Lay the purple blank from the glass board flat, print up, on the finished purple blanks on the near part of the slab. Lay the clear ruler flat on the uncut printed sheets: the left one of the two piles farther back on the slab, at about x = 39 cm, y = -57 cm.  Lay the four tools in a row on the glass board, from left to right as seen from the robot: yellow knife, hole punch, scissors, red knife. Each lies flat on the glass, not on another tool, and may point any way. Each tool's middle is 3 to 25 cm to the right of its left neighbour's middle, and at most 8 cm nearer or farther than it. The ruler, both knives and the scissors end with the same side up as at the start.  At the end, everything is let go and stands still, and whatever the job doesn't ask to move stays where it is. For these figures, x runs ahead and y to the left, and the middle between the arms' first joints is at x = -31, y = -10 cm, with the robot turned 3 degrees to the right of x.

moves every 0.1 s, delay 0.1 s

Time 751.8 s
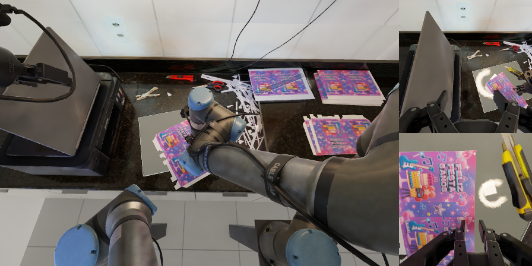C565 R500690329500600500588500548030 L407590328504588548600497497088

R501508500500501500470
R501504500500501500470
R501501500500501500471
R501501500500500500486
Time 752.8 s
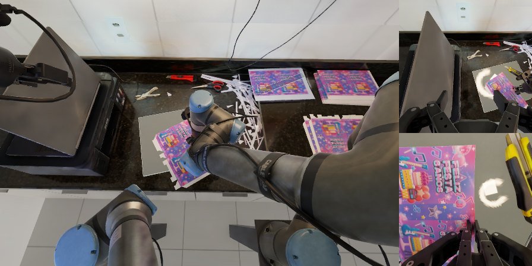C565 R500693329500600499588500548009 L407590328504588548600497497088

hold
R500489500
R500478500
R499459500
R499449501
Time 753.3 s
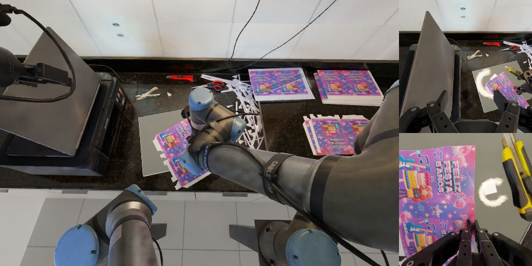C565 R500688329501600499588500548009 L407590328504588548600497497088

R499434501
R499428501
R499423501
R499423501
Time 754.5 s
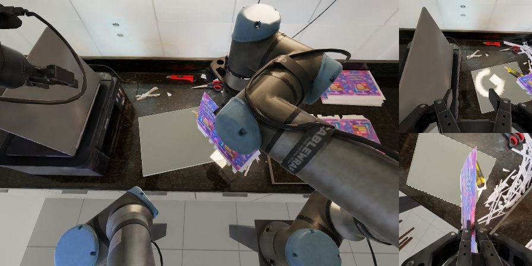C565 R526628322500600500582500558009 L411593329503589546600496501066

R572496480500491500492 L551546516493486497500
R572498480500492500492 L551546516493485497500
R572500480500492500492 L552547516493485496500
R572500480500491501492 L552547516493486496500
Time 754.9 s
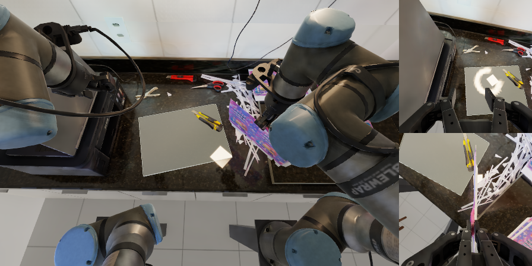C565 R552626314500600499575500567009 L429609334498592539598494519060

R573501480500491500492 L552547517493486497500
R573501480500491500492 L553547517493485497500
R572500480501491500492 L552547516493485497500
R573500480500491500492 L552546516493485497500
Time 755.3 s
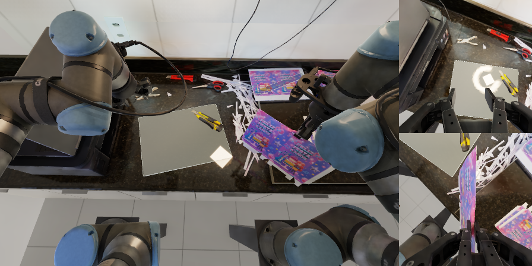C565 R579626307500600499567500575009 L448626340496595530592492538060

R572500479500491500492 L552545516493486497500
R572501480500492500492 L552545517493485497500
R572500480501491500492 L553546517494485496500
R572500481500491500492 L553546517494485497500
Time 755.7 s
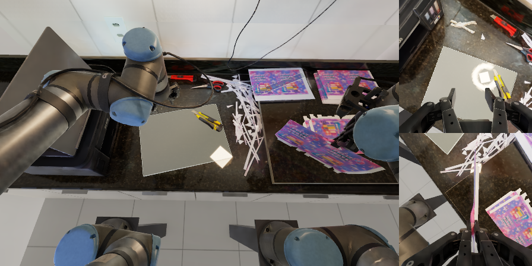C565 R606627299500600500558500582009 L467643346495598520583493555060

R572500481500491500492 L553546517493486497500
R573501482500491500492 L553545517493486497500
R567507500501493500492 L553546517493485496500
R561512519500494500492 L553546516493485496500
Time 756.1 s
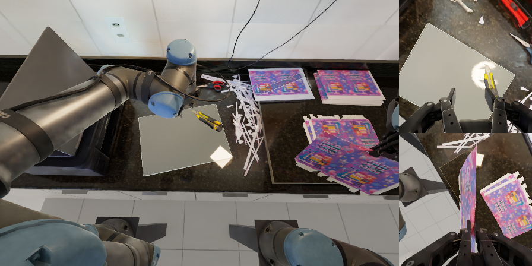C565 R632627292500600500548500588009 L487660352496599511571495570060

R546520542 L552545516493486497500
R536522551 L551543516494486497500
R529526558 L538532512495489498500
R529526558 L527523508497492498500
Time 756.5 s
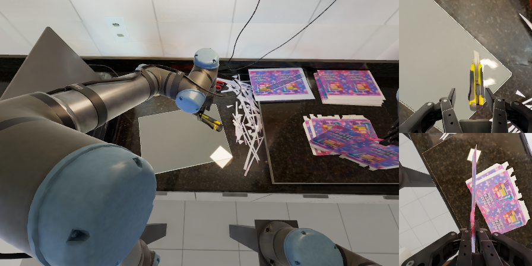C565 R649635306500600499545501589009 L505676357499600502557499582060

R528531556 L512510503498497499500
R526534554 L506505501
R525541550
R524543548
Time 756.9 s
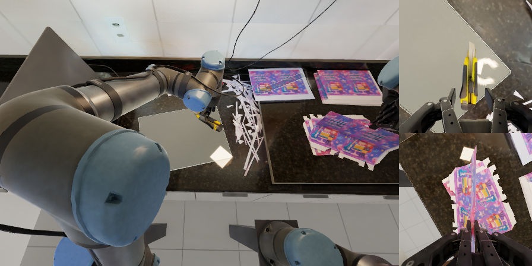C565 R659646326500600499545501589009 L510680359500600500553500585060

R523545546
R522544545
R520538541
R519532539
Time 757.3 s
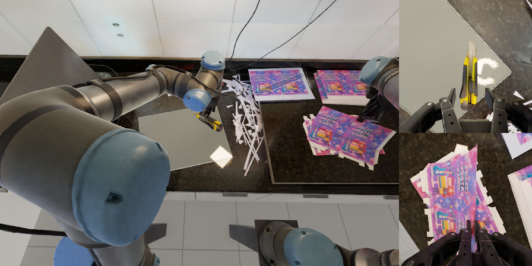C565 R667663343500600499545501589009 L510680359500600500553500585060

R518526536
R517524534
R513524526
R510525520
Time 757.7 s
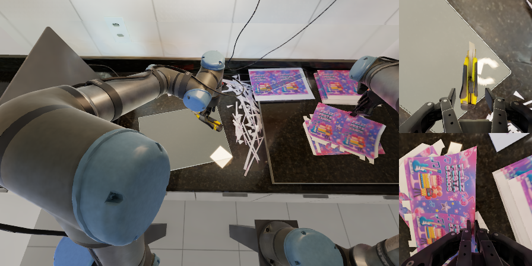C565 R674673356500600499545501589009 L510680359500600500553500585060

R506522511
R504519507
R502510502500500500520
R501506500500500500520
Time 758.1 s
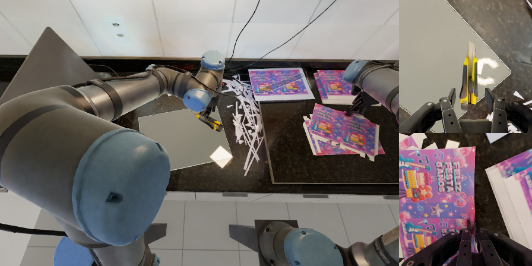C565 R676680360500600499545501589009 L510680359500600500553500585060

R500501500500500500520
R500500500500500500510
hold
hold
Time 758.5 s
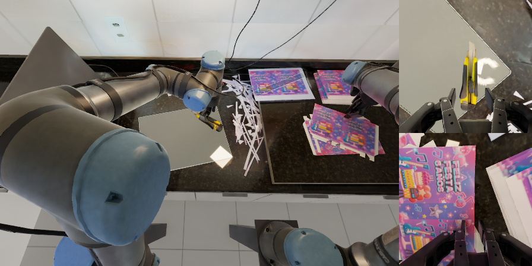C565 R676681360500600499545501589028 L510680359500600500553500585060

hold
R500484501 L500510500
R500469500 L500520501
R500444500 L500527501
R500431500 L500526500
R500438501 L500522499
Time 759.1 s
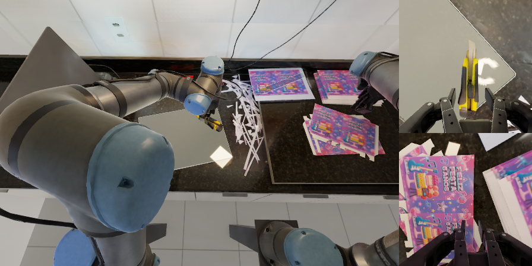C565 R676669360500600499545501589028 L510686359500600500553500585060

R500455501 L500519499
R500479500 L500511499500501500460
R500489500 L500506499500501500460
L500501499500501500460
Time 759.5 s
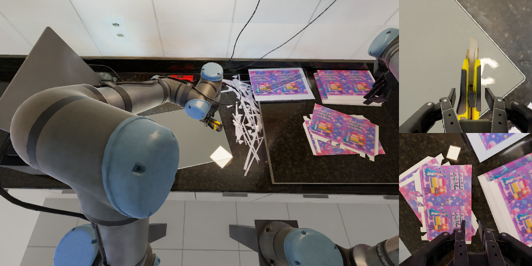C565 R676654360500600499545501589028 L510692359500600500554500584053

L500501499500500500460
L500501499500500501460
L500501499500500501460
L500501499500500500460
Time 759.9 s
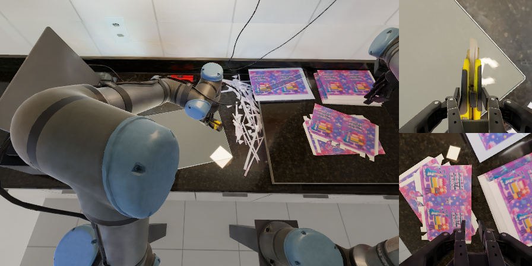C565 R676654360500600499545501589028 L510692359500600500554500584045

hold
hold
hold
hold
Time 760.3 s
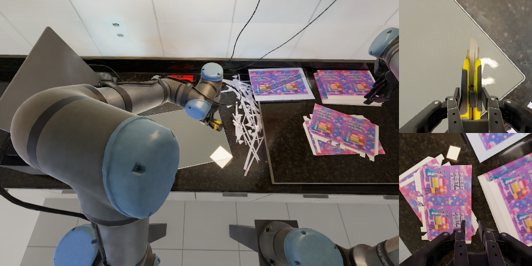C565 R676654360500600499545501589028 L510692359500600500554500584045

L499485499500503501490
L499470499500506501490
L476467492501514500490
L454476485501520499490
L432490478500523500490
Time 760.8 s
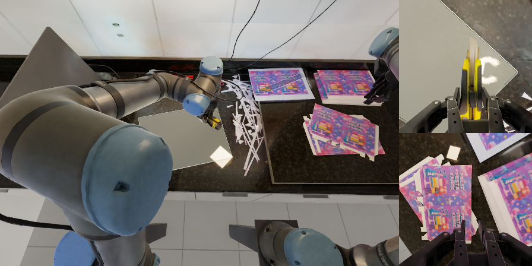C565 R676654360500600499545501589028 L505684357500600500563500578044

L431495478500523500490
L427500476500522500490
L427500476501523500490
L427500477501522500490
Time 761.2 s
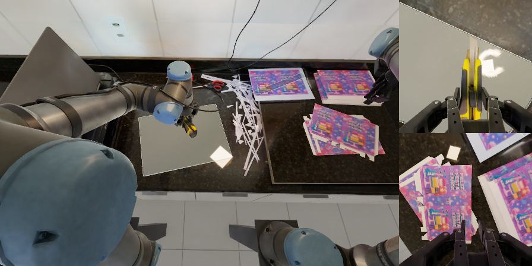C565 R676654360500600499545501589028 L480683349500600499583500556044

L428500477501522500490
L429500477500521500490
L430501477500522500490
L450511484500516500490
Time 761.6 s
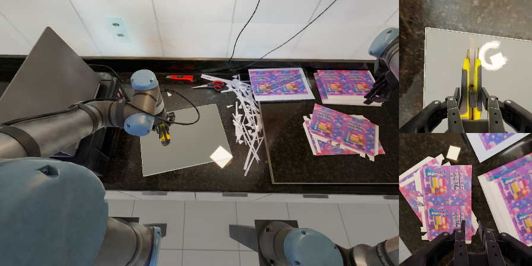C565 R676654360500600499545501589028 L453683341500600500595500531044

L469522490501510500490
L490524496
L495520498
L500510500500500501516
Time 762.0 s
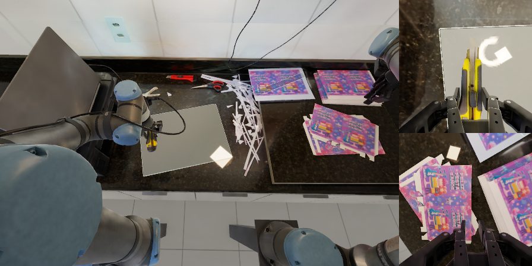C565 R676654360500600499545501589028 L442690338500600500598500519044

L500505499500500501516
L500501499500500500516
L500500499500500500513
hold
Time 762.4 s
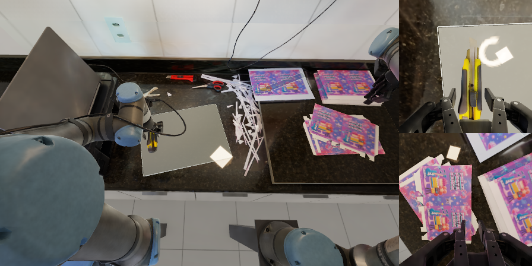C565 R676654360500600499545501589028 L442692338500600500598500519060

hold
hold
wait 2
L500486500500504500500
L500472500499507500500
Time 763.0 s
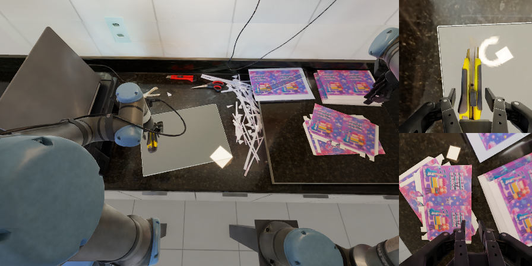C565 R676654360500600499545501589028 L442691337500600500598500519060

L496468521498521501484
L492476540497531502484
L487488560496540502484
L486495565496539502500
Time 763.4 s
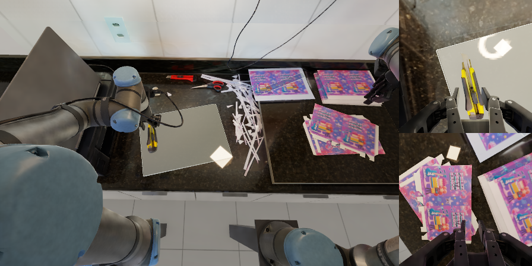C565 R676654360500600499545501589028 L440682346498600498600502490046

L484500570496540502500
L484500570496539502500
L485500569496539502500
L485500570496539502500
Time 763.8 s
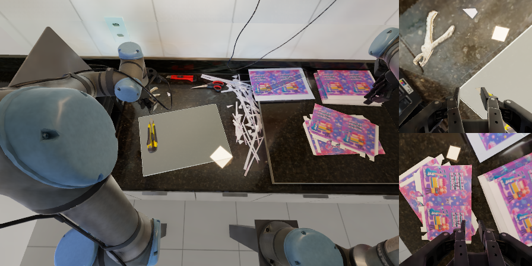C565 R676654360500600499545501589028 L435681372493600495582502443044

L486500567496538502500
L486500564496537502500
L490500546497526502500
L493501530498517501500
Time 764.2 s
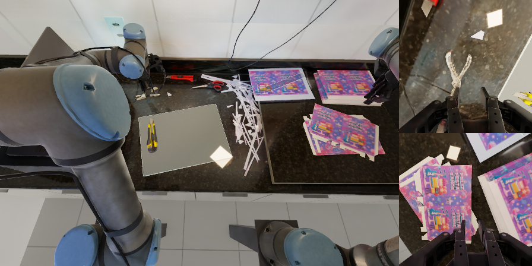C565 R676654360500600499545501589028 L430680396488599495547501412044

L497501512499507500500
L499501505500503500500
hold
hold
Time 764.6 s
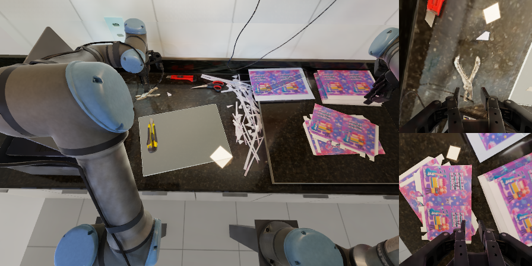C565 R676654360500600499545501589028 L429680401487599495538500407044

hold
hold
L496510500
L492520500
L490527499
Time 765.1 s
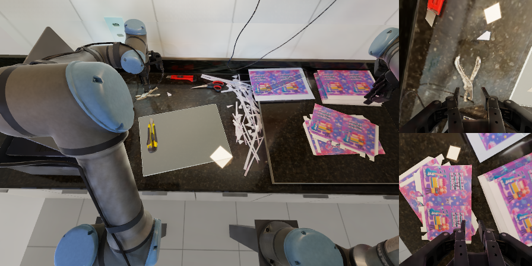C565 R676654360500600499545501589028 L429682401487599495538501408044

L491526498
L494523498
L495520498
L497513499499500500460
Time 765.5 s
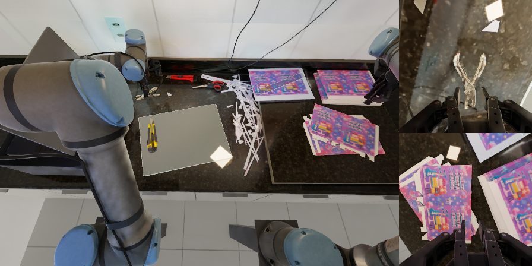C565 R676654360500600499545501589028 L426690401487599495538501407044

L498507499499500500460
L499503500499500500460
L499501500500500500471
L499501500500500500476
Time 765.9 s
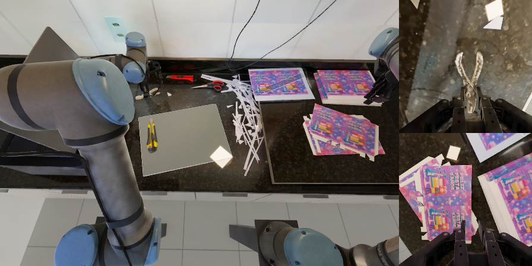C565 R676654360500600499545501589028 L426692400487599495538500407024

L499501499500500500476
L500501499500500500476
hold
hold
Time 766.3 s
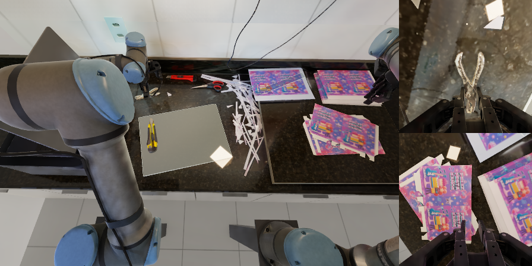C565 R676654360500600499545501589028 L425692401487599495538500407024

hold
L505487500499494500490
L510473500499489500490
L525467484500476500490
L535472467501467500490
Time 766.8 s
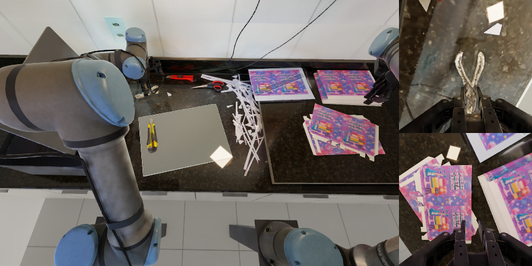C565 R676654360500600499545501589028 L428687400487599493547499412024

L542486446501461500490
L540494438500461500490
L540499433500462500490
L540498435501461500490
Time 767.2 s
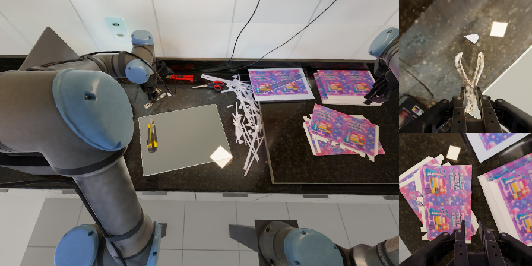C565 R676654360500600499545501589028 L441683380492599488582500443024

L541499435501462500490
L541499434501461500490
L540499435500463500490
L539499436500463500490
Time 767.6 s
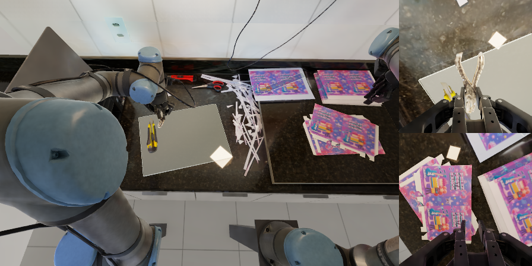C565 R676654360500600499545501589028 L456683356498599486599500489024

L528510455500474499490
L517520473501484499490
L505524491500495500490
L503520495
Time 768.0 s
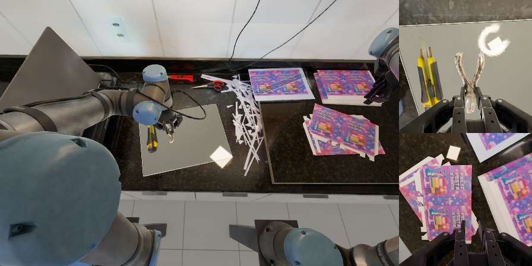C565 R676654360500600499545501589028 L465687341503599487598500519024

L501511500500500500520
L501505500500500500520
L500501500500500500520
L500500500500500500514
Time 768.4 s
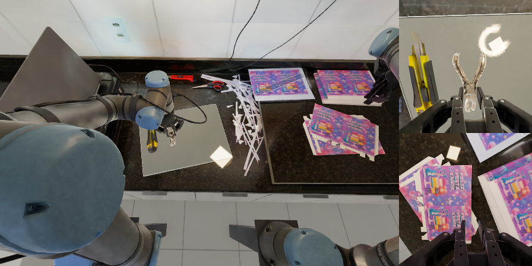C565 R676654360500600499545501589028 L465691340503599486598500520035

hold
hold
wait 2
L500487500500497500500
L500474500500494500500
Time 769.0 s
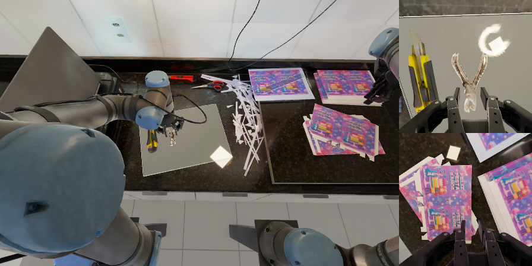C565 R676654360500600499545501589028 L465691340503599486598500520044

L511471518501483501508
L521478535502474502508
L532489552502467503508
L534496555502467503500
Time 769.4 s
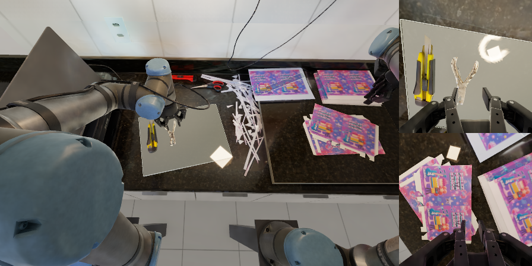C565 R676654360500600499545501589028 L470682348504599489590501543051

L537500559502468503500
L537501558501468503500
L537500559501468502500
L536501559501468502500
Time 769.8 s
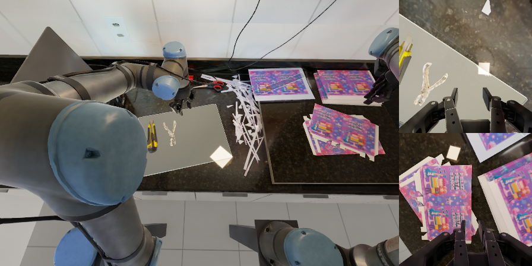C565 R676654360500600499545501589028 L483681369504600493565503576052

L536501559502468503500
L537501558502468503500
L536501558502468503500
L536501558501468503500
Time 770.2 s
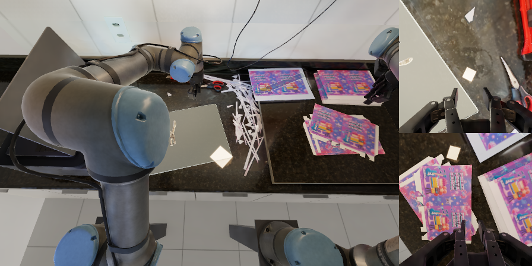C565 R676654360500600499545501589028 L497681391503600497529502596052

L533501554501470503500
L531502550501472502500
L521502534501481501500
L513502521500488501500
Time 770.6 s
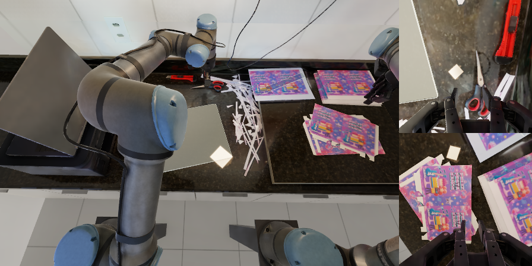C565 R676654360500600499545501589028 L509680410501600500493500600052

L505502507500496501500
L503502503
L500502500
hold
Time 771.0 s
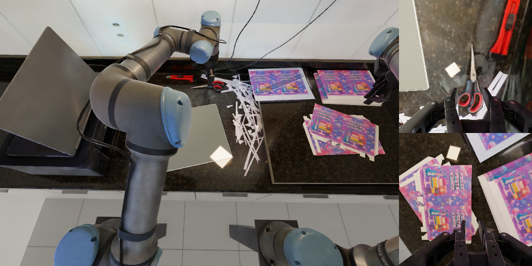C565 R676654360500600499545501589028 L511681414500600500486500599052

hold
L500511503
L500521506
L500527507500501500500
L500525507
L500521504
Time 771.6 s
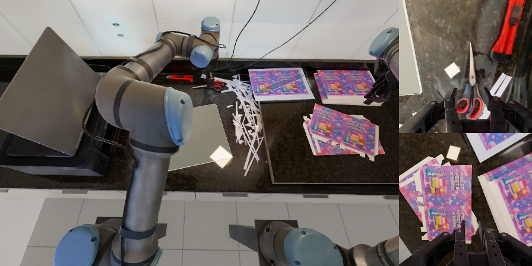C565 R676654360500600499545501589028 L511688416500600500486500599052

L500519503
L499510501500500500460
L499506500500500500460
L499501500500500500460
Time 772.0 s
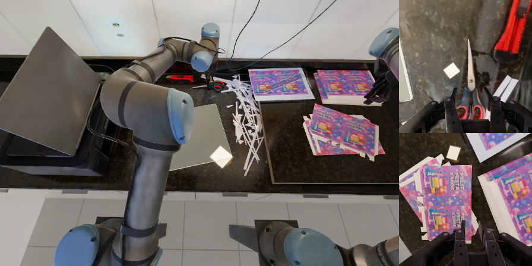C565 R676654360500600499545501589028 L512693416500600500487500599044

L499501500500500500463
L499501500500500500463
L499501500500500500463
L499488497500505500490
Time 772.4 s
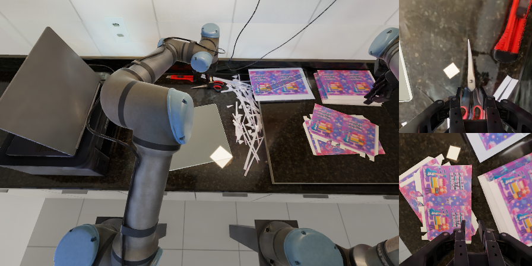C565 R676654360500600499545501589028 L511693416500600500487500599037

L499476493500509500490
L496469477500521500490
L492471463500530500490
L487482446500537500490
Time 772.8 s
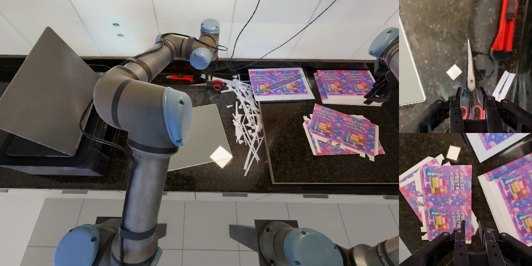C565 R676654360500600499545501589028 L510687411500600499504501600037

L483490441501537500490
L481497436501537500490
L481496437501537500490
L482497437500537499490
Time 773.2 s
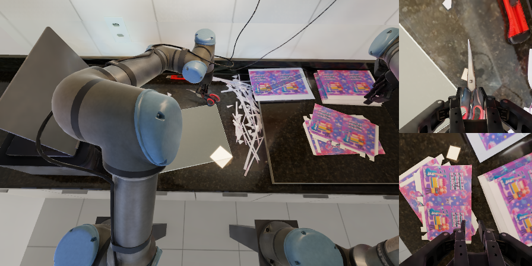C565 R676654360500600499545501589028 L503684389499600500549501587037

L482497437500537499490
L481498437501537499490
L480498437501537500490
L482499441501536500490
